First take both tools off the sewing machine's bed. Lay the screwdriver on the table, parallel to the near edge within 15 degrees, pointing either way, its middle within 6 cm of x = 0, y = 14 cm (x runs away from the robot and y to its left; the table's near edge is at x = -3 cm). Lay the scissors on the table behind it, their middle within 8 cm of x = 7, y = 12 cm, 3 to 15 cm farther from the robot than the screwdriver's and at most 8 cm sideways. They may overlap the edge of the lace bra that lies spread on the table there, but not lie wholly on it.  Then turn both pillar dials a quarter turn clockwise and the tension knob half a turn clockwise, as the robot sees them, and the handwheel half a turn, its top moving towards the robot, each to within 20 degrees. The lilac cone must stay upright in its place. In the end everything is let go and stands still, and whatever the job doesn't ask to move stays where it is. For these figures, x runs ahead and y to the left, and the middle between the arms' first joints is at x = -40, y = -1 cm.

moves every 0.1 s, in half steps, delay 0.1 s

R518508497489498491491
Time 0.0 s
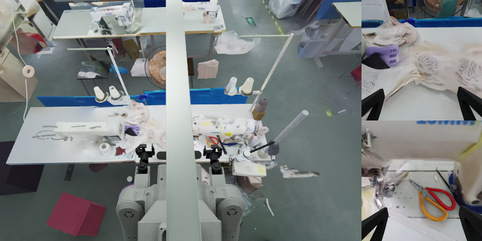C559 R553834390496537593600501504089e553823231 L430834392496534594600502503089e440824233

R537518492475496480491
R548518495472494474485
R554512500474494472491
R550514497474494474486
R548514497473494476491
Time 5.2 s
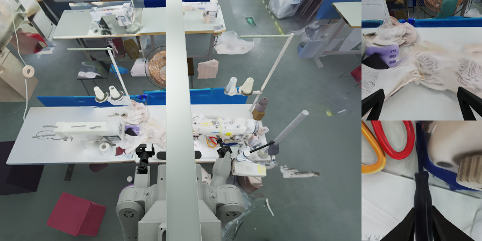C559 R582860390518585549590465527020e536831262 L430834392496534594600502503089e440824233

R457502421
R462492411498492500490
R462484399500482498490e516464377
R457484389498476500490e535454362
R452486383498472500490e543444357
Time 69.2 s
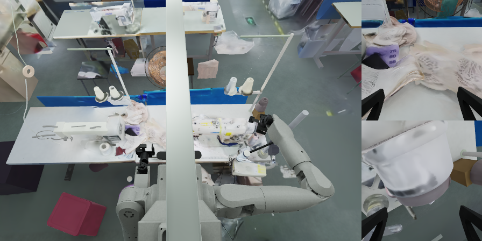C559 R640805417505594534536467587090e655737293 L430834392496534594600502503089e440824233

R495476546479542517500
R497474548481544515500
R495474548481542515500
R496480534489524509500
R497488520500508502500
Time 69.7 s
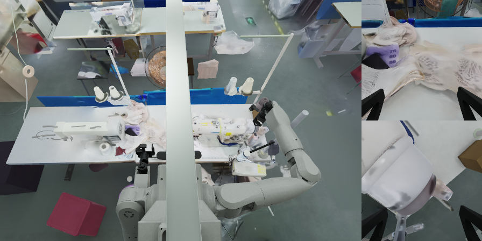C559 R638801427499599513569491572090e651742310 L430834392496534594600502503089e440824233

R496494506
R506496498
R508496499
R508496499
R506496498
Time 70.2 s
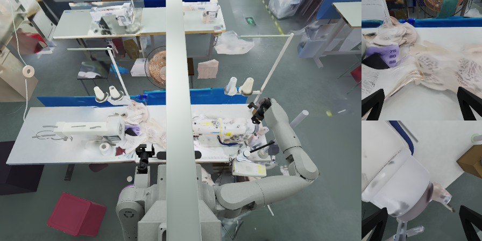C559 R636800428499599514568491573090e650743313 L430834392496534594600502503089e440824233

R504498500
hold
hold
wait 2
R501506492506486496500
R501512486513472491500
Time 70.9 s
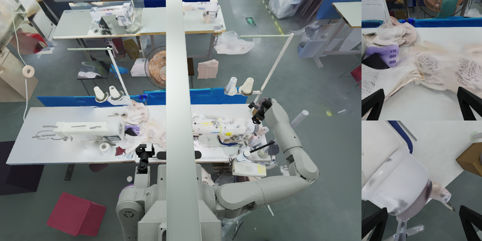C559 R637800428501599516566487574090e651742311 L430834392496534594600502503089e440824233

R502518474515466489500
R506522470513466489500
R506522470513466491500
R506518474513466489500
R506518474513466489500
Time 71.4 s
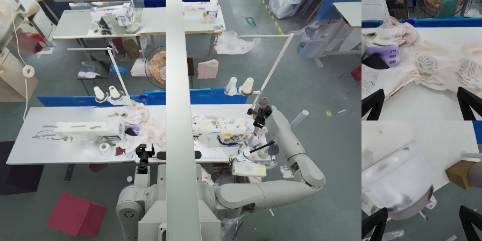C559 R638803424502595531539471587090e654740301 L430834392496534594600502503089e440824233

R504518474513466489500
R504520474513468489500
R504520474515468489500
R504518474515466489500
R506518472513466489500
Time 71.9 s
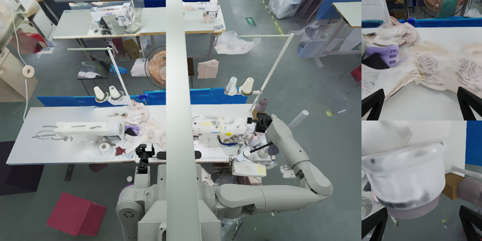C559 R638806420500590544511456589090e656737292 L430834392496534594600502503089e440824233

R505526488507480492500
R500532502
R497524508
R489522511
R491522511
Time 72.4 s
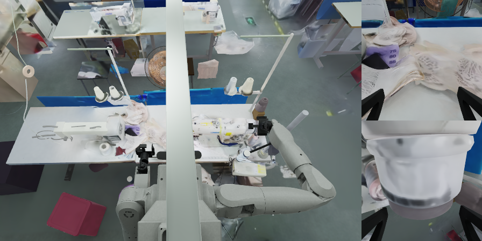C559 R639811419499588548499452588090e656736288 L430834392496534594600502503089e440824233

R495518508
R496516506
R496514506
R496510506
R496506506
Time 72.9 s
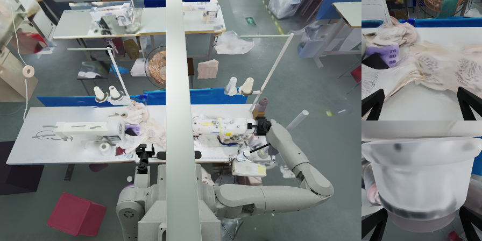C559 R639814419499588547500453588090e656737291 L430834392496534594600502503089e440824233

R495504508488500499495
R495506512474500498495
R493508512468498500492
R493510514468498500495
R493510514470498500495
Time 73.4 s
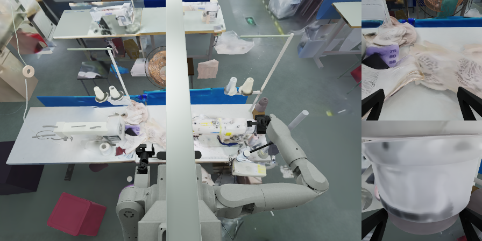C559 R640814420499595531500469595090e654740298 L430834392496534594600502503089e440824233

R493512516470498500506
R493512512482498499500e483528541
R493514510e491520517
R496518506
R495514508
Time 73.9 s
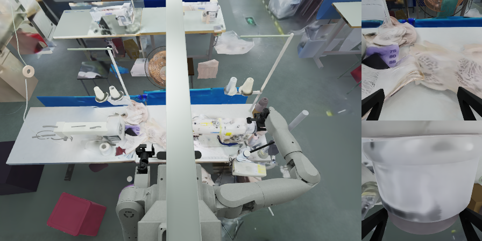C559 R640814421499599513500487599090e651745307 L430834392496534594600502503089e440824233

R493514508
R493514508
R493514508
R493514508
R493504508504498500514
R494496506
R494466504504518502500
R496438502504536504500
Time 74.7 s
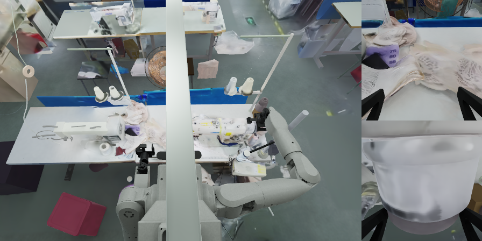C559 R639814421500599514504486599090e651744307 L430834392496534594600502503089e440824233

R496438506501546508500
R497450516503550508500
R501472520502554506500
R497484520499554508500
R494484526501554510500
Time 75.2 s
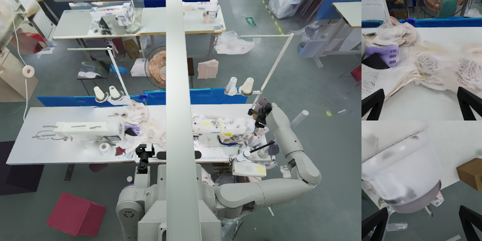C559 R640804424501599515550487586090e651744308 L430834392496534594600502503089e440824233

R486484529501554510500
R489488519502530506500
R493498508500506502500
R496500500
hold
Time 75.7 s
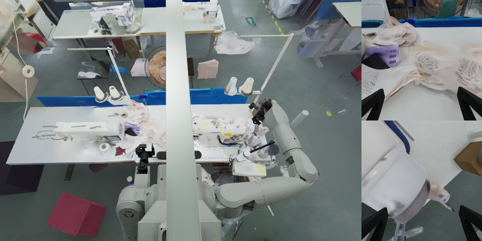C559 R638801428501599516569488571090e650745312 L430834392496534594600502503089e440824233

hold
hold
hold
hold
hold
